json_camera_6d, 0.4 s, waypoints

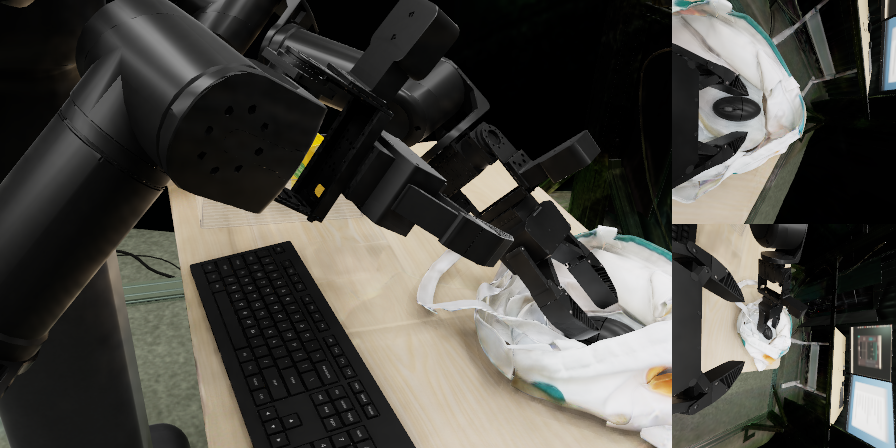R 126 2 630, 73 32 61, 42 49 -76, 94. L 299 107 809, 63 78 -5, -57 42 -71, 64. Camera 553, 0 -86 -51
{"right": {"position": [0.126, 0.002, 0.630], "rotation": [0.542, -0.812, -0.219, 0.423, 0.488, -0.763], "gripper": 0.094}, "left": {"position": [0.299, 0.107, 0.809], "rotation": [0.531, -0.474, -0.702, -0.568, 0.415, -0.710], "gripper": 0.064}}

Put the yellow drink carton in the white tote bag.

{"right": {"position": [0.126, 0.002, 0.630], "rotation": [0.542, -0.812, -0.219, 0.423, 0.488, -0.763], "gripper": 0.094}, "left": {"position": [0.283, 0.079, 0.808], "rotation": [0.527, -0.474, -0.705, -0.570, 0.418, -0.707], "gripper": 0.064}}
